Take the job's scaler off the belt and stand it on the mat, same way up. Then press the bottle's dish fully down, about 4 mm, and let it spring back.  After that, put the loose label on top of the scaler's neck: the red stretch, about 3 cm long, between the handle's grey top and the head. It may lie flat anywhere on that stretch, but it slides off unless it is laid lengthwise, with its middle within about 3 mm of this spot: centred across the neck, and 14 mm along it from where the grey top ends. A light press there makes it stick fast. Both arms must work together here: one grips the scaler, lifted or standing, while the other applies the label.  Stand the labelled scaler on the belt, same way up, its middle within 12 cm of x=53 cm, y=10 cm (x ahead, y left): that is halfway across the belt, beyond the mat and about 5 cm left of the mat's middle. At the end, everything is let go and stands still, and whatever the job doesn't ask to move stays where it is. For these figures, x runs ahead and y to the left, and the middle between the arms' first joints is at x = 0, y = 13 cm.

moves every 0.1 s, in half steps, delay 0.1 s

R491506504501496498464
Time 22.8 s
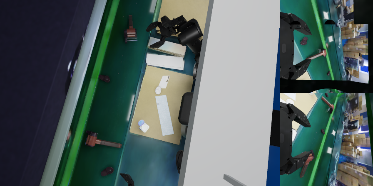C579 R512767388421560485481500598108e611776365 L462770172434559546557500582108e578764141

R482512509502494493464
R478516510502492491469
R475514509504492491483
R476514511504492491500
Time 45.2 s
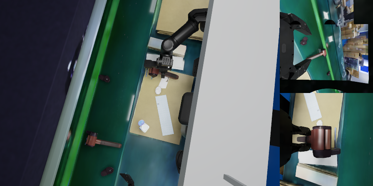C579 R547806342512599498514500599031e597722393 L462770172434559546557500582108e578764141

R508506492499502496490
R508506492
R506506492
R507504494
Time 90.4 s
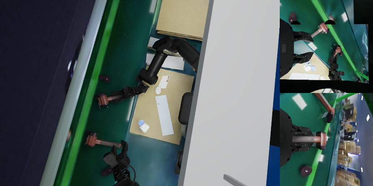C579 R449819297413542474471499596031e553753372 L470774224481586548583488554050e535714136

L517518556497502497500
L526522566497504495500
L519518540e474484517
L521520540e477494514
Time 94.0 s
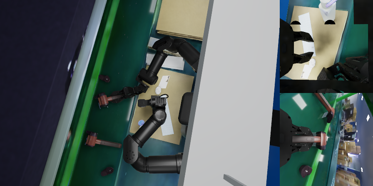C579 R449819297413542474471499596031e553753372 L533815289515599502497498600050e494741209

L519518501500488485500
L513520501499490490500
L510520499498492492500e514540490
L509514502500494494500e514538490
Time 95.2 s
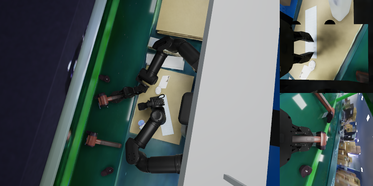C579 R449819297413542474471499596031e553753372 L538822289528596504486500599050e499755205

hold
hold
hold
L501508502500500500476
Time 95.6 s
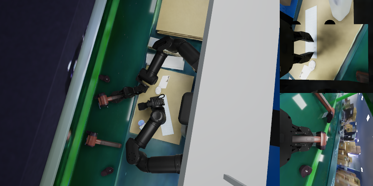C579 R449819297413542474471499596031e553753372 L538822289528596504485500599050e499756205

L503514503500500500476
L505516505500500500476
L507512504500502500487
L505510503500502500493
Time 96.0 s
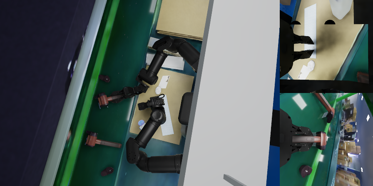C579 R449819297413542474471499596031e553753372 L539825289528596504486500599022e500757205

L502510501
L502512501
L502512499
L502510499
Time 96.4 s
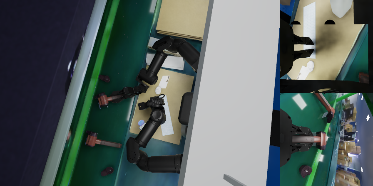C579 R449819297413542474471499596031e553753372 L539826290528596504486500599020e500758206

L502508499500500500487
L502506499500500500487
L502506499500498500490
L502508499
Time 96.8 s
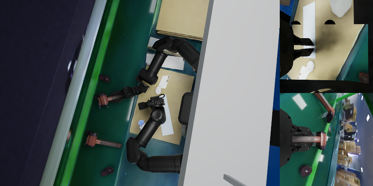C579 R449819297413542474471499596031e553753372 L539826290528596504486500599010e500758206

L502508499
L502506499
L502506499
L502506499
L502506499
L502506499
L502506499
L502506499
L502506499
L502506499
L502506499
L502506499
L502506499
L502506499
L502506499
L502506499
L502492499
L502478499
L488462495501500504500
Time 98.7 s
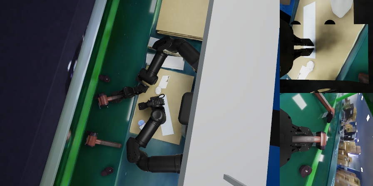C579 R449819297413542474471499596031e553753372 L539826290528596504485500599009e500757205

L471452493504500507500
L448464485503500512500
L437476480504500514500
L441484480504500514500
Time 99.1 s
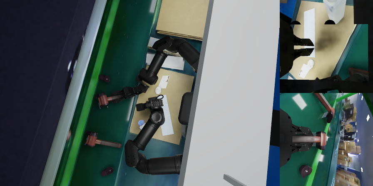C579 R449819297413542474471499596031e553753372 L530818286522597506485497599009e498752201

L441490480504498514500
L437494480504500515500
L434496476502500516500
L434496478502500514500e493462467
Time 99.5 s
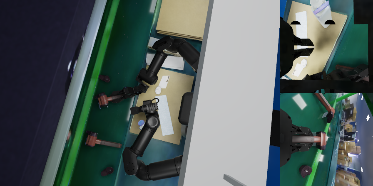C579 R449819297413542474471499596031e553753372 L517817282511599508485494599009e496747193

L432496479502500514500e494462469
L428496478502498516500
L429496482502498514500
L429494483499498513500
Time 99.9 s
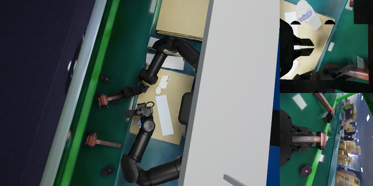C579 R449819297413542474471499596031e553753372 L504816278502599510485490598009e496741186

L428492486500498515500
L428490492499498513500
L426488495499498511500
L427484499499496511500e494470500
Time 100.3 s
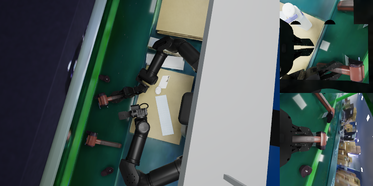C579 R449819297413542474471499596031e553753372 L489814276493599509485490598010e496737184

L429480506499496511500e491468513
L432476516496496509500
L434476517496496507500
L437472527497494505500
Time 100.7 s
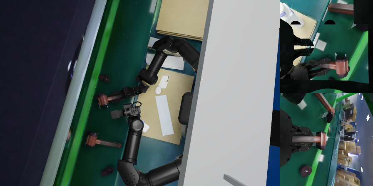C579 R449819297413542474471499596031e553753372 L477811278488599507483491598010e494733187

L441470534497494503500
L444468538495494503500
L447470541494492502500
L452472546496492499500
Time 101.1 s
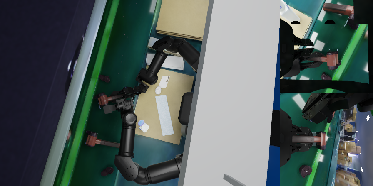C579 R449819297413542474471499596031e553753372 L465805286486599503478494597010e492729197

L457474542496494499500
L468482529
L473494524498496499500
L477502521496496499500
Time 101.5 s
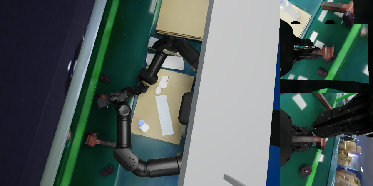C579 R449819297413542474471499596031e553753372 L458802293488599500475497597010e492728207

L478504520498496499500e505516534
L485506514e505520526
L489506513499498498500
L491502513
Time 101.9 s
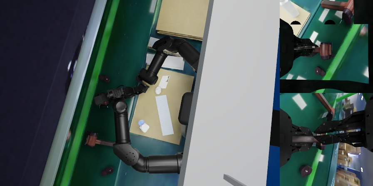C579 R449819297413542474471499596031e553753372 L455802296488599498473498596010e492730213

L492502508498498499500
L494504508
L494504510
L494504508
